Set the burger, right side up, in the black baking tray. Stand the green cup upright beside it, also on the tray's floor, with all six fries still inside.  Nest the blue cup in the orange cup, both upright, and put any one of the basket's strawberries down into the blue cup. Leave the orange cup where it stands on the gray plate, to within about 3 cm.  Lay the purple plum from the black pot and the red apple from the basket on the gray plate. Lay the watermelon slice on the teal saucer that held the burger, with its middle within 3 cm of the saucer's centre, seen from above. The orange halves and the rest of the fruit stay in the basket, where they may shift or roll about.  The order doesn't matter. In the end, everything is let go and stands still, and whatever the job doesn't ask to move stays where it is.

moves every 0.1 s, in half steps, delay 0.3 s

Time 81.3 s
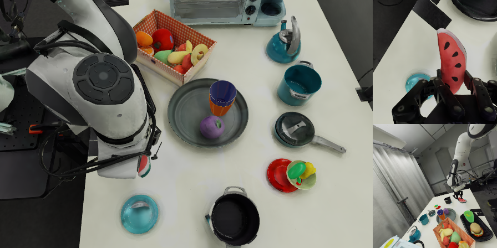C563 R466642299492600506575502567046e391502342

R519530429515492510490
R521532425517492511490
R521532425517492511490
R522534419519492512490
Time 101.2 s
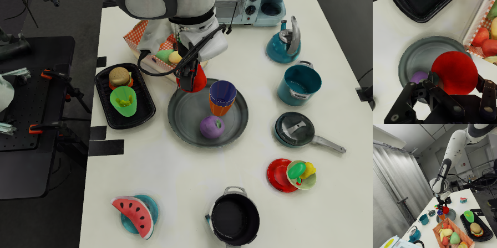C563 R502634354501600503527497596075e399507356

R498554474
R499550477
R498546478
R499544481
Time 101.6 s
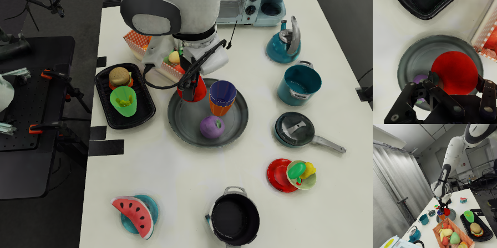C563 R502643352500600502525498597075e403511356

R499528481
R498524483
R499520484
R499518486
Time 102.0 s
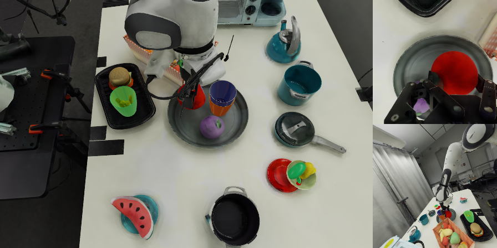C563 R502652351500600501525499597075e408515356

R499514486
R499512486
R498510487
R498508487
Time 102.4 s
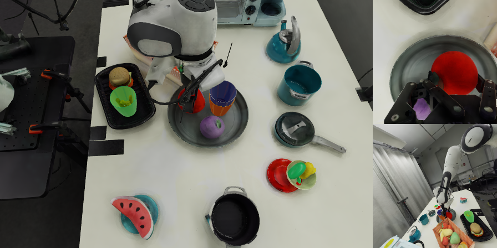C563 R502656351500600500525500597075e410517357

R498508487
R498510487
R498504487
R497500489
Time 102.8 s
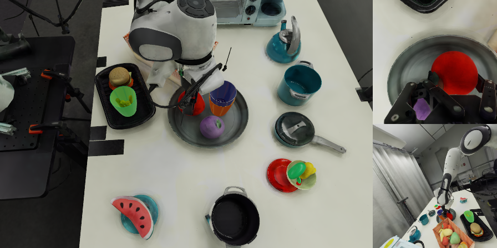C563 R502659351500600500525500597075e411519357

R497500489
R497500489
R497500489500500500514
R497500489500500500514
R497500489500500500514
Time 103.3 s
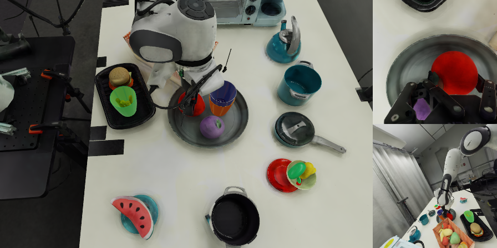C563 R502660351500600500525500597075e411519357

R496500491499500502508
R496496495
R497494501
R498492504
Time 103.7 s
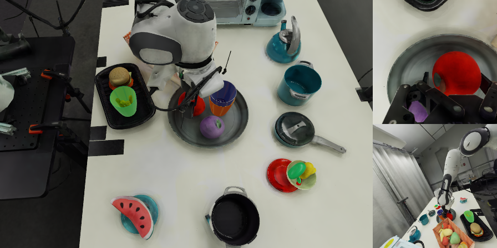C563 R502661350500600500525500597089e412520356

R498492504
R499494502
R497494501
R496494500
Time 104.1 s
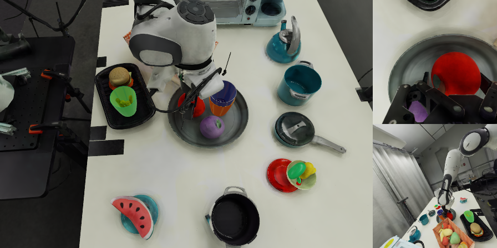C563 R502661349500600500524500597089e412520355

R496496500
R496496500
R496496500
R495496502
R495496502
R496498500
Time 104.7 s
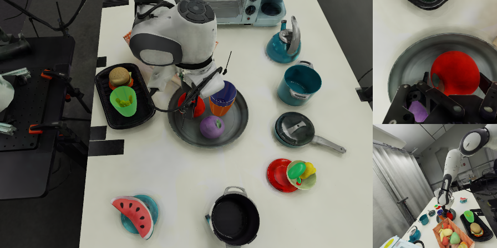C563 R502660349500600500525500597089e412520355

hold
hold
hold
hold
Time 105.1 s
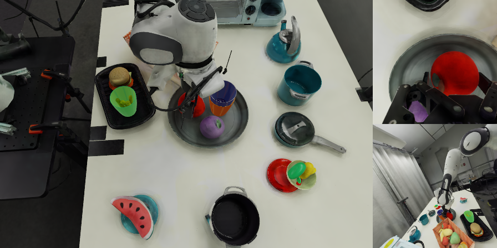C563 R502660349500600500525500597089e411519355

R497474501
R497446501
R496404507499502497500
R493372512498504495500
R484366539495510484500
R471374564491518475500
R460412585488522471500
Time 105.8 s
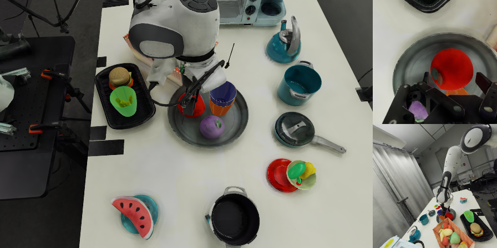C563 R503650350501600500526500597089e407514356

R457446595489524465500
R464476576491520470500
R468492569492520469484
R475496568491522466484
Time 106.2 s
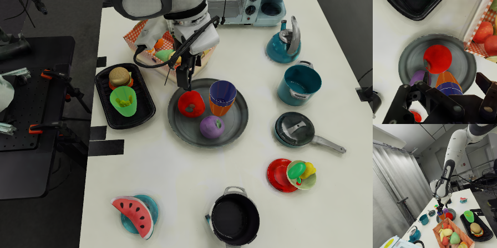C563 R501633361512599493535502593089e396505360

R482496556493520469487
R479494570496520469500
R482490577495520466500
R485490567497518471500
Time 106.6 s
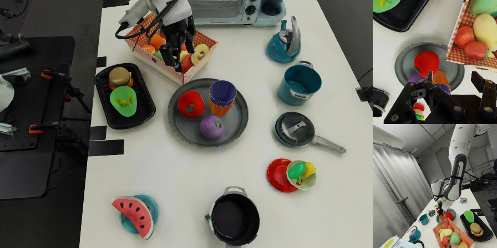C563 R497633370523596485545503589074e389501366

R486494569498516474500
R492498563498514474500
R496500554497514476500
R497506548497512480500
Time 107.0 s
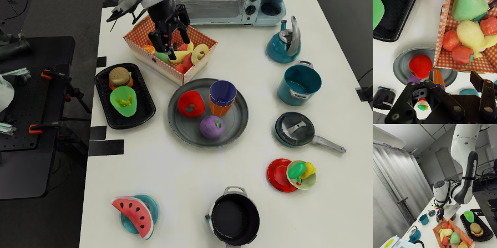C563 R493632380535591477554501584072e385500372

R501510532498508487500
R509518516497504492500
R516522504
R522524500
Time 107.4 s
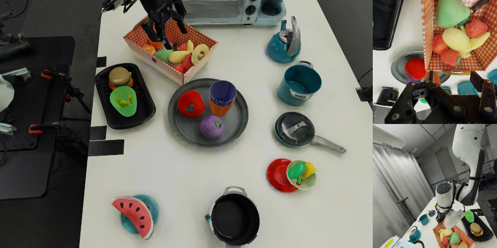C563 R491631389543586472560495580072e383500377

R526524502
R528524508
R527526512500498496500
R527524512
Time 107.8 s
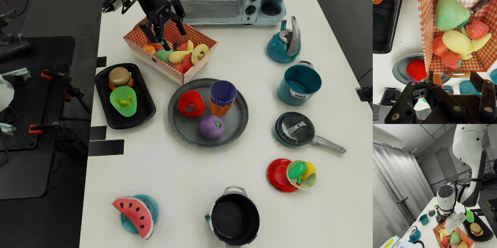C563 R491633388544585470562495578072e383501379

R524520515502496496500
R521516516502494496500
R520512517504494497500
R518510516504494497500
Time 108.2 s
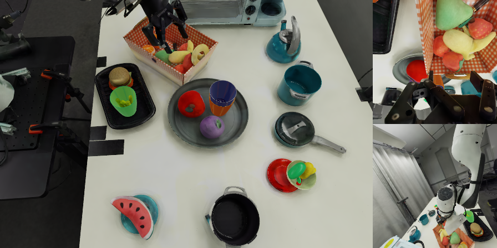C563 R492635387544584468564496577072e385502381

R518508516504494497500
R517510516504494497500
R514510512
R510508507
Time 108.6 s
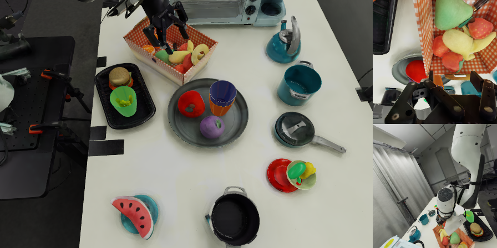C563 R493636388544584468564495577072e385503382

R506504505
hold
hold
R498496499
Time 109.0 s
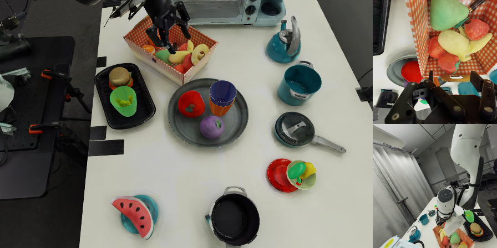C563 R494637389546584470562494578072e386504383

R496498498
R496498498
R496498500
R496498500
R496498500
R496498500
R496498500
R496498500
R496498500
R496498500
R496498498
R496498498
R496498498
R506510497
R518522496
R524532492
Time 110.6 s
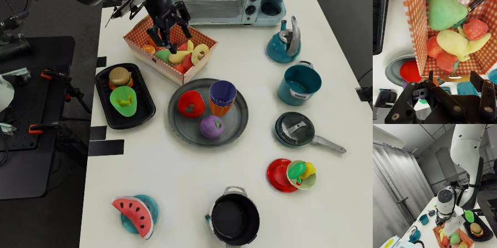C563 R495637389546584471562494579072e387505384

R531540489
R536546487
R540548489
R535540494
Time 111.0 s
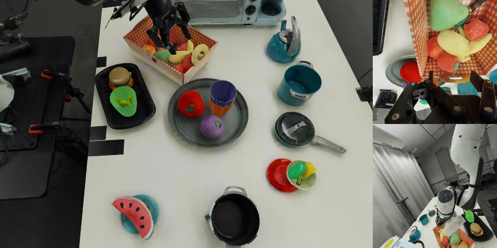C563 R495638389546584471562494579072e388505384

R534538495
R533536497
R533534497
R530530498
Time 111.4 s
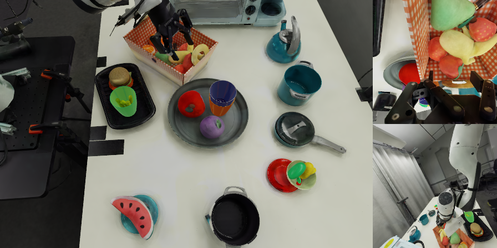C563 R497642387546584471561494579072e390508386

R530530498
R530532498
R530532498
R529532497
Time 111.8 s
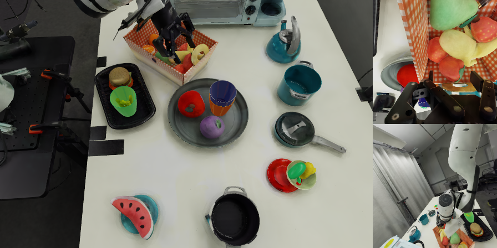C563 R498644386546584470561494579072e392510387

R526528498
R522524500
R521520502
R520518504
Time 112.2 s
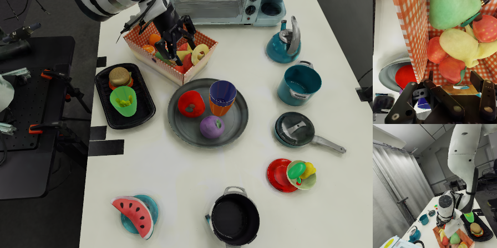C563 R500647385546584470561494579072e394512388

R520518504500500500460
R519518503500500500460
R517518502500502500460
R512516502502500501460
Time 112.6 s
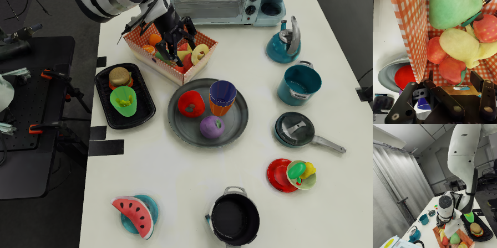C563 R500647385546584470561494579071e394512388

R508510502502500501460
R504504502500500500460
R500498500500500500460
R498496499500498500460
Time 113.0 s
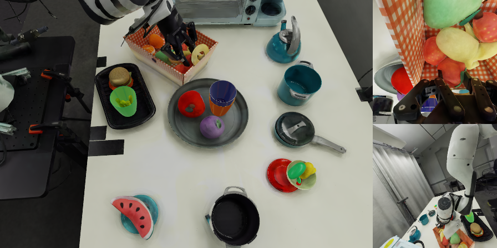C563 R502649386546584470562494578041e396514389

R496496498
R496498498
R496498498
R497498496
R497498496
R497498496
R497498496
R497498496
R497498496
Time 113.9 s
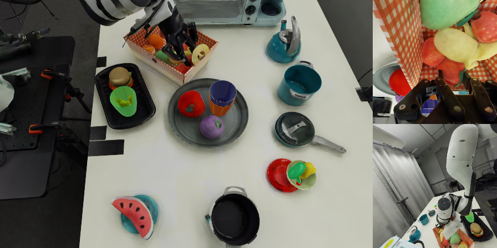C563 R503649386546584471562493578040e397515389

R497498496
R496498498
R496498498
R496498498
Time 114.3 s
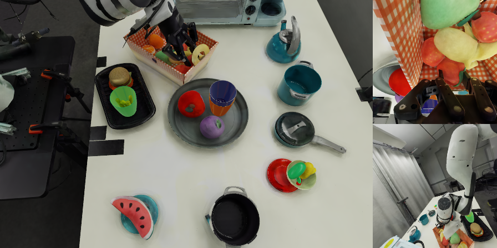C563 R503649386546584471561493579039e397515389

R496498498
R496498498
hold
hold
hold
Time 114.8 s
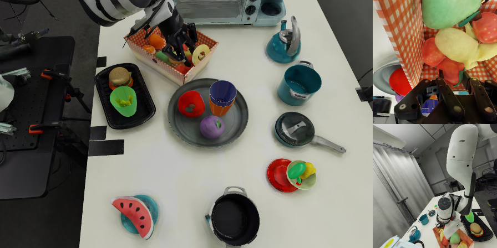C563 R502650385546584471561494579038e397515389

hold
R491488509
R481478515
R465460527
R454444537
R434422549
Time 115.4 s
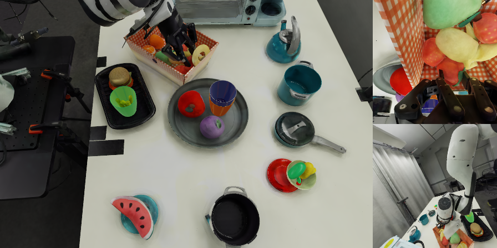C563 R502649386546584471561494579038e396514389

R418404556
R439394522503498511490
R465390484508492523490
R504416446510488528490
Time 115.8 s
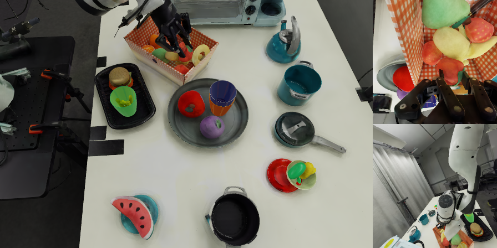C563 R497643391547584472559494580037e390509387

R531440424512486529490
R545464420510486528490
R531486449507490522490
R539494460505490521490
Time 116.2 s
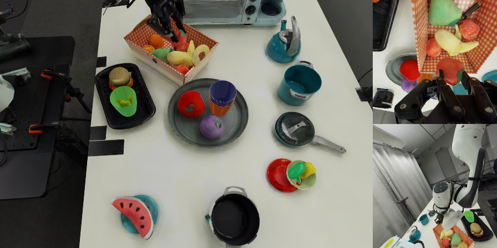C563 R493629391541588477557495582037e383500377

R545494462506488523490
R558494454508486527490
R553496464506490519490
R559500461508490520490
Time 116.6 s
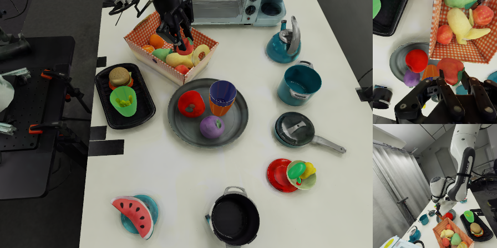C563 R498625379532593483552497585037e384499370

R560506459508488523490
R568504452511486526490
R561506466508490520490
R564510464509490521490
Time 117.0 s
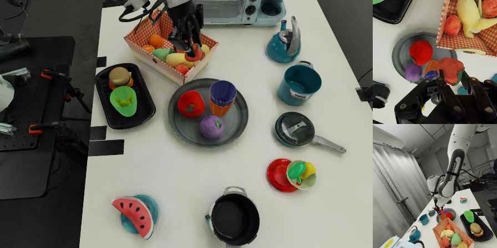C563 R504622370525596487547499588036e388500366

R566516465510488523490
R569518464514488525490
R574534458514488525490
R576550459515488524490
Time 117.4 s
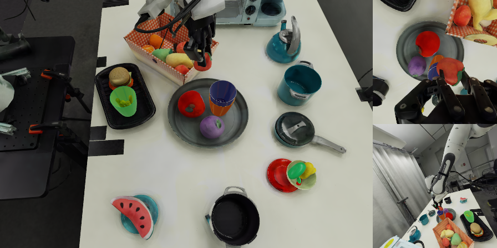C563 R511621360515598491542502591036e395505363

R561550478513490518490
R551562493510492515490
R543570504511494513490
R535572511511496510490
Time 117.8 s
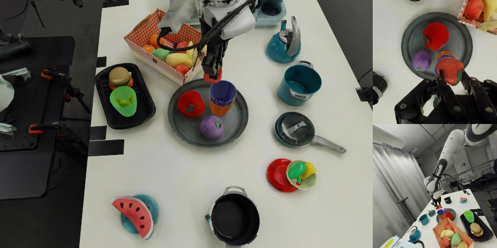C563 R517623352506600495537503593036e403510361

R529570513510498507490
R522554514510498507490
R520546517509500505490
R520540517510500503490
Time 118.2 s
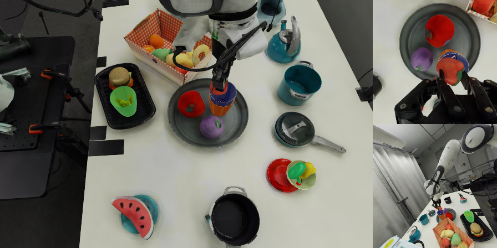C563 R521632349502600496534503594036e410518359

R518536518511500501490
R518532516509500500490
R518530516509500500490
R521530516509500500490
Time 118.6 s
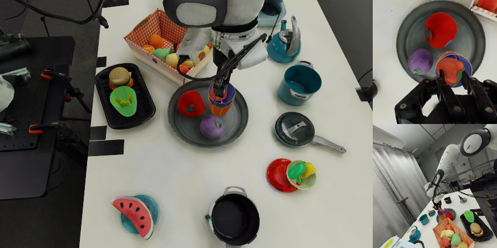C563 R521638349500600496534504594036e413521359

R521532516510500498490
R521534516510500498490
R521534516510502498490
R521528516508502497490
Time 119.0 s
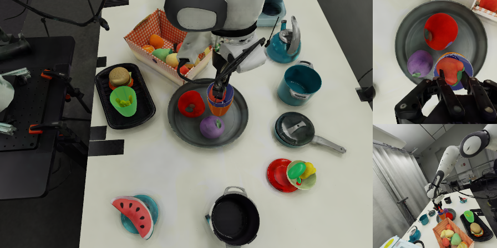C563 R521640349499600496533504594036e414522359

R520522517508502497490
R520518517508502497490
R520514517509502500490
R518514516509502500514
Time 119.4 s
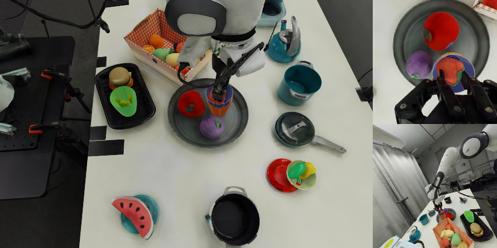C563 R521643349499600496533504594036e415524359

R518516516509502500507
R514516512507500499507
R510512507
R505506503
